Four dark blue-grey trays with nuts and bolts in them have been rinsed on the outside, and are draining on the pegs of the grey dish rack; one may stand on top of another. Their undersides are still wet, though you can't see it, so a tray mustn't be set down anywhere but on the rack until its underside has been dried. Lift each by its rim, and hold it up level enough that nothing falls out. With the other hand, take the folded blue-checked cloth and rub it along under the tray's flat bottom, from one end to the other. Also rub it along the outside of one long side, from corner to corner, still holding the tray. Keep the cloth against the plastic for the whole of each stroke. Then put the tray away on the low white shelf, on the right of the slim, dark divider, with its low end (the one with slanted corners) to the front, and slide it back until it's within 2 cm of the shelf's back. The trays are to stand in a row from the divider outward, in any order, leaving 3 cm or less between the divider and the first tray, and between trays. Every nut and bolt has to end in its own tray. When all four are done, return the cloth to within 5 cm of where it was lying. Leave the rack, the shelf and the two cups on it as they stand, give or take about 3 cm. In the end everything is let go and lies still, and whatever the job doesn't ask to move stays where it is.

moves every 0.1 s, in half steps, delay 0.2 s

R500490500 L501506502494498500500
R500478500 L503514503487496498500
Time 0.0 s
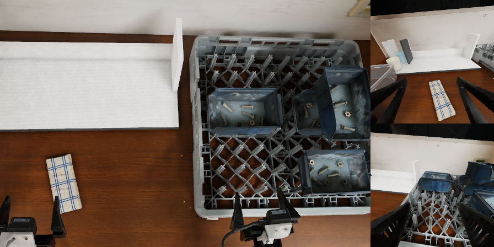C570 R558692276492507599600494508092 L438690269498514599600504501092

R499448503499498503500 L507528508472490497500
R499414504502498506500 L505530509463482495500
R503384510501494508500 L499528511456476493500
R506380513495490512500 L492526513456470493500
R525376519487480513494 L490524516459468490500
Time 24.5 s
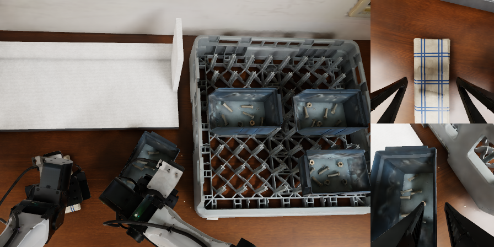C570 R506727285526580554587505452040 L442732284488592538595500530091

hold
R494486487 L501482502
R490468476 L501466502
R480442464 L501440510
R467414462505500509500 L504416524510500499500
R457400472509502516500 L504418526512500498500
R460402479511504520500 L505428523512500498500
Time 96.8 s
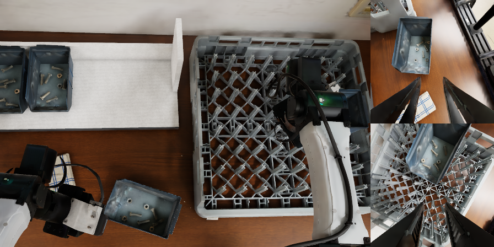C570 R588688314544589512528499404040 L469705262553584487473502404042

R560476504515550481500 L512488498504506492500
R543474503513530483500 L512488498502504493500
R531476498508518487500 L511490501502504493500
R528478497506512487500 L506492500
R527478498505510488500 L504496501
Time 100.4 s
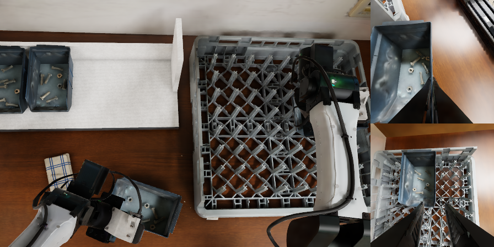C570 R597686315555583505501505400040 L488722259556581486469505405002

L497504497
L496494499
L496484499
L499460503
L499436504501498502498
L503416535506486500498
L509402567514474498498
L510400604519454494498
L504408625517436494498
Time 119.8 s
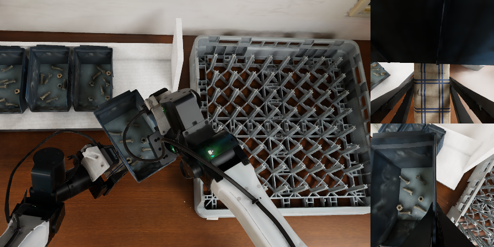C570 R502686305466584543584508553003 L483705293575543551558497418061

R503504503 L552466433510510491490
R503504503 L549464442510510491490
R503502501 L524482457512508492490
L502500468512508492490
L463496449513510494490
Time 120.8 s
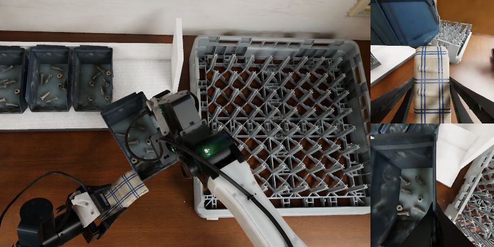C570 R505690306472586543587503550003 L477701269577540550557492418061

R489474499503496510498 L539456523508508499490
R492474501504498507498 L547504527
R494474502506498504498 L541534529492496502490
R495476504506500504498 L533546529487492504490
R497478503506500504498 L516536522489490506490
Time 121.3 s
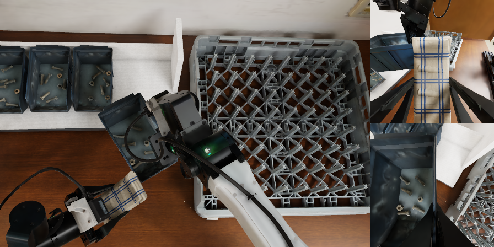C570 R504690306469586541586506551003 L484690271582533547550500414061

R493482498 L504532513489492506490
R490484495 L489520525493494504490
R490490495 L481516538495496504490
R490496495 L470510556
R491502492 L465502566
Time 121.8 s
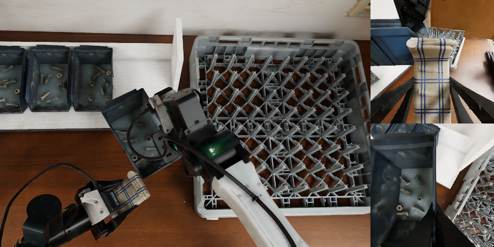C570 R505687307469584545586504551003 L485694276580536548553496415061

R493504492 L461498569
R493506492 L463498569
R493508490 L462496571
R493508490 L462496571
R493508490494496500498 L460498572
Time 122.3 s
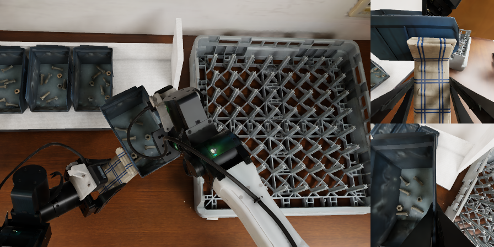C570 R505686308469583546587504550003 L477693289580536548553495416061

R493508490496496499498 L461498574
R491506492 L461500574
R490506495 L463500573
R490506495498494501498 L462502571
R490506495498494501498 L463502573
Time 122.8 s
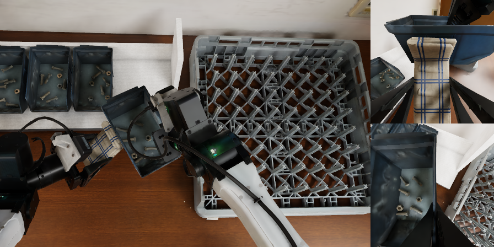C570 R506686308470584546587505548003 L469692301580536548553496416061

R490506495498494501498 L466504565
R492506494498494501498 L470506558
R494506496499494498498 L466508526
R495506497499494498498 L460510500
R497506499 L455512483
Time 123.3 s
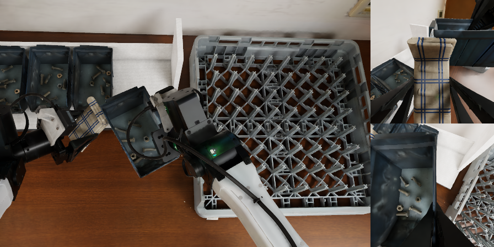C570 R505686307469584545587506549003 L461691313579536550554497416061

R506506504 L453510477
R514506512501504496498 L470504485505504503490
R524506517502510493498 L487498494507504502490
R528506521504514492498 L499494498507504502490
R526504523504514492498 L501494497504504501490
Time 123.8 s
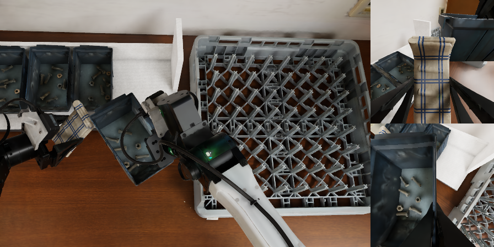C570 R501687304463584540582509556003 L454693309578538549555495416061

R523504520504514492498 L501494497504504501490
R520504517503512495498 L501496497504504501490
R515504514501510497498 L503496497
R513502513502508499498 L504498494
R509502510500508500498 L503498495
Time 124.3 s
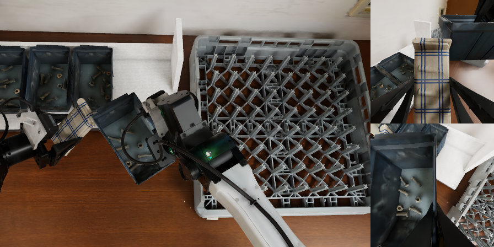C570 R502687305466584542584507555003 L453693310578538550555497416061

R506500506 L503498495
R504500505 L505498496
R503498503 L505498496
L505500496
R492498494
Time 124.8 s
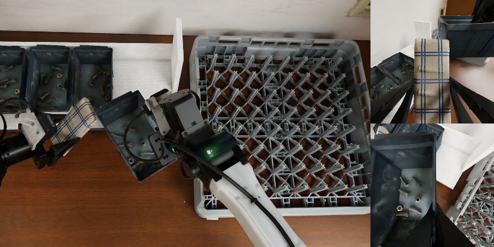C570 R504687307469584544587506550003 L453692309579536549553498415061

R491500492500492500498 L499506503
R491500492500492500498 L499506503
R491500492500492500498 L499506503
R492500494500494500498 L497506503
R494498496 L497506503
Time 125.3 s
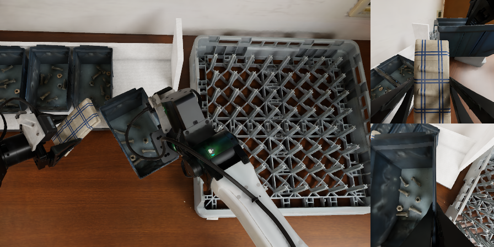C570 R505687307469584544587506549003 L454692309580536548552498415061

R497500497 L496506501
R497500497 L498504501
hold
hold
hold
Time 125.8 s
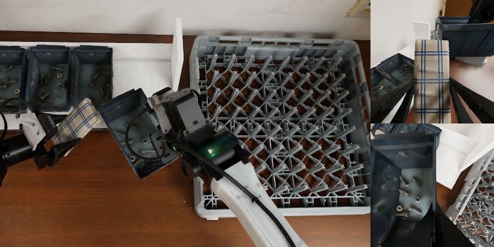C570 R504687307469584544586506551003 L453692309579537549554497416061

hold
R507506502502504499498 L498510492497492503490
R516514503502510499498 L494518487494482508490
R526540515502526499498 L488534475485462518490
R541566523501540496498 L481550468474446523490
R531584532499556496498 L472562465464430526490
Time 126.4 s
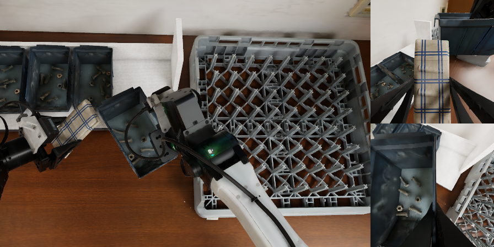C570 R504690308469583547587506548003 L453694306571542556562500422061

R518596536494564496498 L462572466460422526490
R503610537491566497498 L454576467457416524490
R493616532491564497498 L447576467455412525490
R498602534496552499498 L443574466454410521490
R504584539500542500498 L439574461454408519490
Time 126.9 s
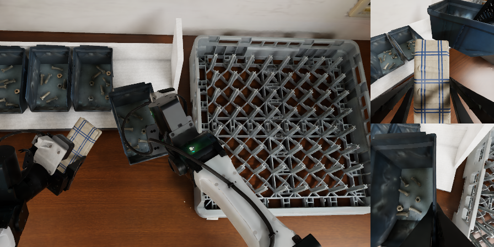C570 R502709316485585551598506519003 L452705297536566566589497454061

R510554537502530499498 L438572459452408515490
R513536527502522499498 L440568456456408512490
R510512524506516498498 L443568461460410507490
R509494522506514500498 L448568468464414505490
R511490520506512500498 L457566484474432504490
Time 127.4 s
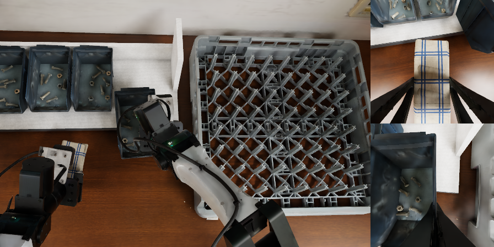C570 R502721318491586551600506508003 L447718287505586551600496498061

R512492517506510500498 L467564496486450502490
R513496515506510498498 L476550504495468504490
R511496513506510498498 L483540499495480504490
R509498510503508497498 L484532490494488506490
R507498508502506499498 L488526489492494507490
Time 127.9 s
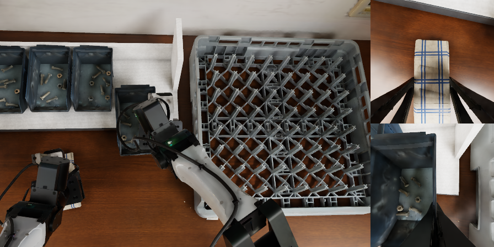C570 R502720320492585552600506506003 L443728285492591541596496527061

R504498505 L488522489492496507490
L489520491494496506490
L489518491494496506490
L489518491494498506490
L491514490494498506490
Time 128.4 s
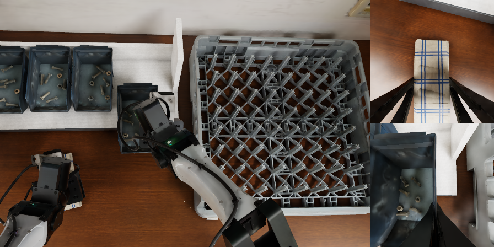C570 R502720320494584553600505503003 L443730285491591540596496529061

L494508494
L496504495
L497504497
L499502496
hold
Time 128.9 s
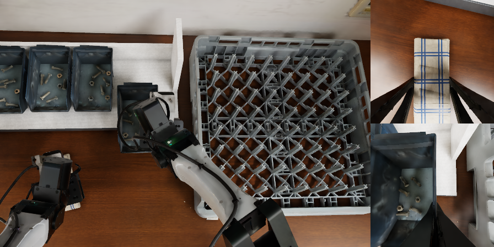C570 R502719321494584553600505503003 L442731285488592539595499530061

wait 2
R500504515
R499506530
R499516557
R501524573498500501498
R499528580
R498526578496498501498
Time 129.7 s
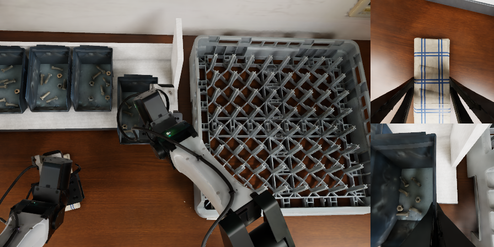C570 R502721330494583555600507501003 L442731285488592539595499530061

R493520570
R488514561496494501498
R487510552498494501498
R486510549498492501498
R490510535497492499498
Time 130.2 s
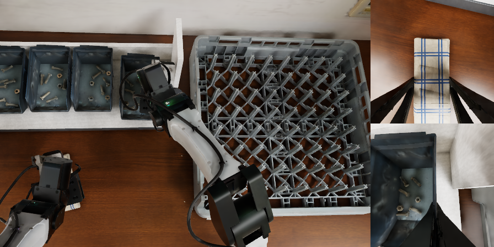C570 R501724346495584554600508498003 L442731285488592539595499530061

R493510525497494499498
R497508511497494499498
R497506503497494499498
R497506497497494499498
R499506496
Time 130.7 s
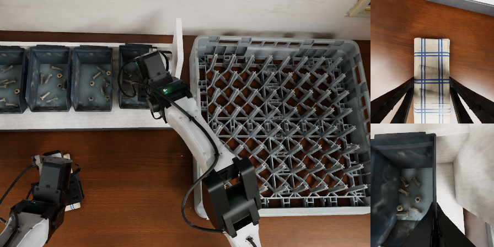C570 R500725352494584554600507499003 L442731285488592538595499530061

R499506496
R499508496
R499506496
R501506497
R501506497
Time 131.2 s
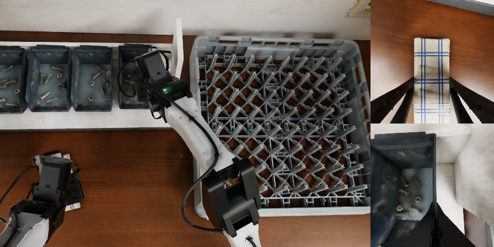C570 R500725352493584554600507501003 L442731285488592538595499530061

R501506497
R501504497
R499504498
R501504497
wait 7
R499502498498500501521 L500500500502500499532
R501502497498500501521 L500500500502500499531
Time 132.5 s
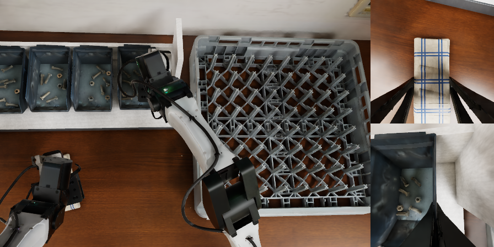C570 R500725352493584554600507502003 L442731284488592538595499530061

R499502498498500501513 L500500500500500500519
L501498504
L501498504
L502496506
R502486493 L502482506
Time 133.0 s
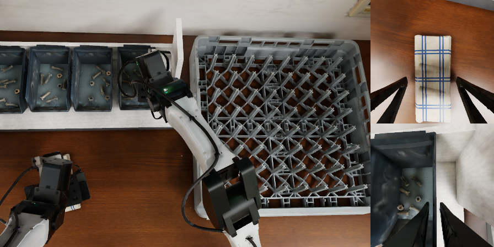C570 R499726351493584553600507502022 L442732284488592537595500530091

R503472484 L502468506
R507444468 L502434512
R509414455 L504402526512500498500
R504374453508502504509 L507386534516500497500
R499350456514502506509 L506386532516500497500
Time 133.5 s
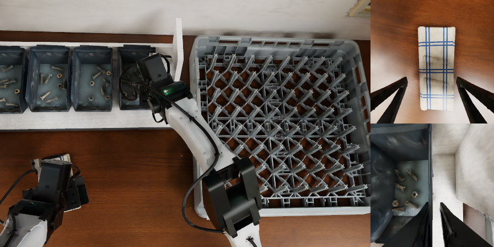C570 R502728346495588548600504502022 L441727280487594532595503530091

R500354454514502506526 L507406527513500496500
R500372448509502503522 L506422525511500496500
R500398454507502502522 L504448520510500497500
R496416461509502501512 L504464518510500497500
R493440471509500501505 L505474515510500497500
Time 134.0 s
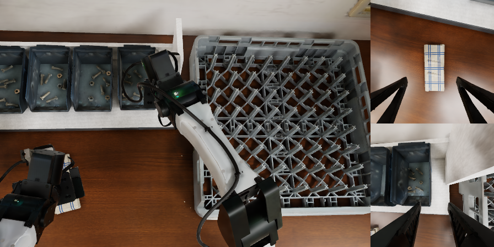C570 R504706339494586550600507501059 L441713282488593535595502530091

R493456479506500500500 L505476515508498498500
R493464483506500500500 L503476516508498498500
R494466487507500502500 L503476516508498498500
R492464488507500502500 L504480513508500498500
R492464488507500502500 L502488508
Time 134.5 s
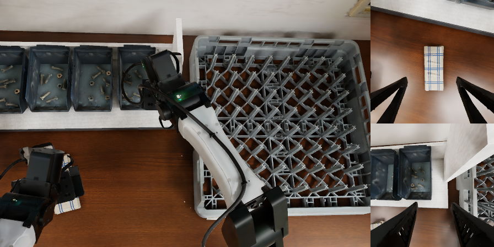C570 R504703336494586550600506501064 L442710284488592536595501530091

R491464492509500501500 L501494504
R494474496506502500500
R499490498
R503504501
R503506501
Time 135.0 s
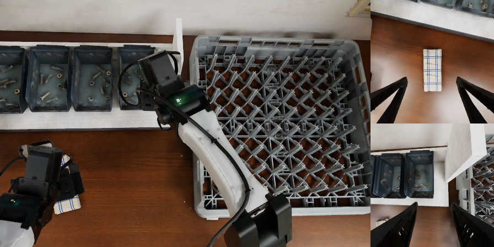C570 R503697335493584554600507501064 L442709284489592538596499530091

R500506500
R500506500
R500506500
R500506500
R500506500
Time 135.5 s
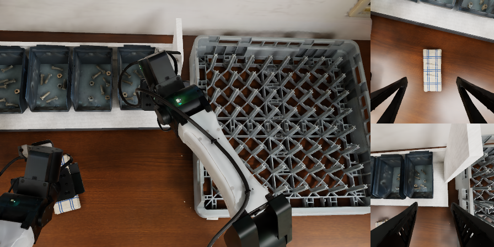C570 R503697335494584554600507501064 L442709284489592538596499530091

R500506500
R500506500
R500506500
R500506500
R500504500
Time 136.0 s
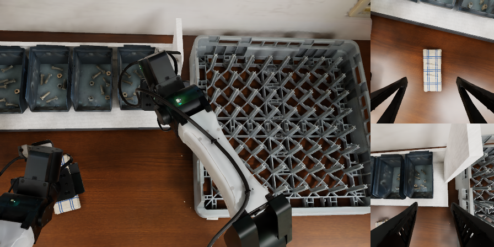C570 R503697335494584554600507501064 L442709284489592538596499530091

R500504500
R500504500
R500504500
R500504500
hold
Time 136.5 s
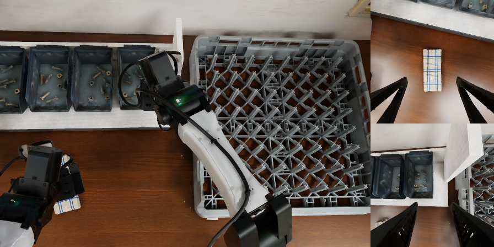C570 R503697335494584554600507501064 L442709284489592538596499530091

R500504500
done
